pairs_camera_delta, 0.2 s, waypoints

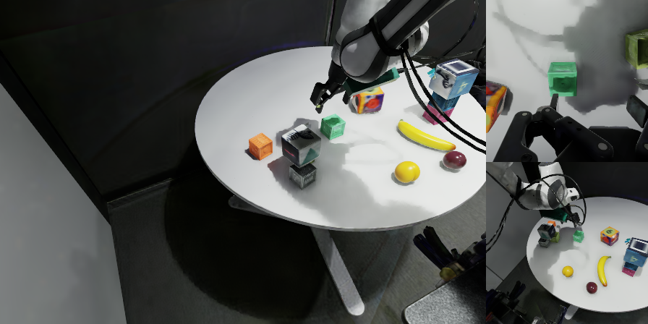R 257 -159 848, 1 55 83, -92 33 -21, 88. Camera 657, -9 -69 -72

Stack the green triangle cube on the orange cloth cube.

position x=-28 y=+17 z=-34 rotation rx=+0.5 ry=-1.3 rz=-0.7 grip=+1
